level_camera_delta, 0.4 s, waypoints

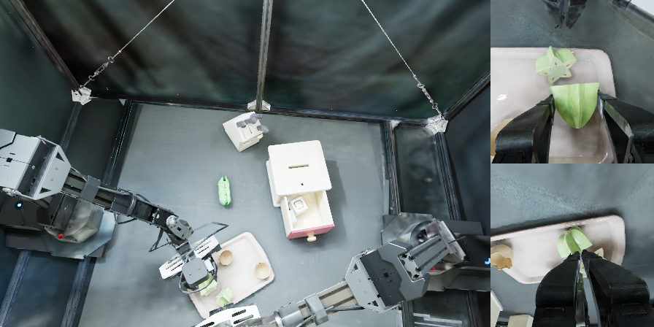R -36 863 8, -6 96 26, -95 2 -31, 0. L -85 892 72, 37 73 -57, -84 -1 -54, 41. Camera 940, 2 91 42, 100 -2 0

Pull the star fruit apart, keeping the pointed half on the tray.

R501506508498477498566 L500500500500500500459
